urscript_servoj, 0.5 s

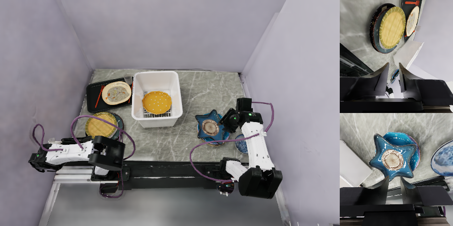R joints -7 60 53 -57 -6 35, 221 -295 153, 44 6 -90, -58 -75 -33, 35. L joints 89 61 45 -79 52 6, 134 398 164, 78 -8 -62, 62 -5 79, 32. Camera -174 17 959, 51 -3 -86, -1 -100 3
servoj([-0.1288, 1.0533, 0.9202, -0.9995, -0.1094, 0.6195]) # right
rq_move(150) # right
servoj([1.5535, 1.0601, 0.7849, -1.3772, 0.9057, 0.0967]) # left
rq_move(161) # left

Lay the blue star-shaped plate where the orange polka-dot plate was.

servoj([-0.3792, 1.0085, 0.7867, -0.8924, -0.2749, 0.3444]) # right
rq_move(148) # right
rq_move(163) # left
